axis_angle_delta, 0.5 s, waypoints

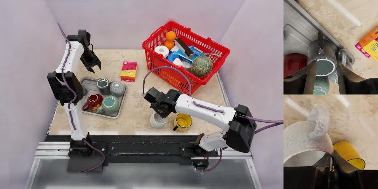R 180 -115 116, 32 0 -95, 66 -72 23, 7. L 459 295 148, 24 3 -97, 58 -81 12, 37. Camera -108 11 855, 48 0 -88, 0 -100 0

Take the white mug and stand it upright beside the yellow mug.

right position: -0.2 -1.8 -1.2; rotation: -0.98 -0.19 0.07 6.3; gripper: 0.0
left position: -1.2 0.4 -2.4; rotation: 0.48 0.88 -0.02 7.5; gripper: 3.6
